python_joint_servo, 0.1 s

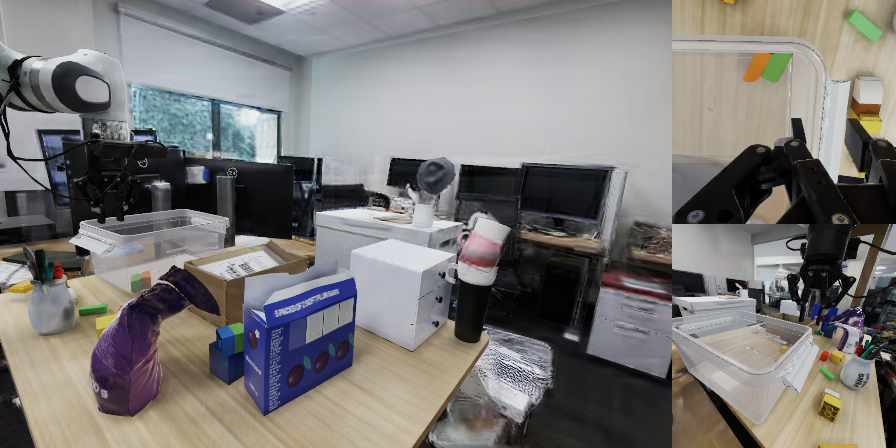R joints 19 -4 11 -131 4 129 -67, 440 263 189, -1 4 -100, -100 -9 0, 36. Camera 143 -584 359, 80 56 -21, 59 -81 6
arm.servo_j([0.336, -0.066, 0.187, -2.278, 0.070, 2.251, -1.164])
arm.gripper.move(0.036)

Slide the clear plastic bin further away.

arm.servo_j([0.343, -0.052, 0.202, -2.252, 0.020, 2.224, -1.102])
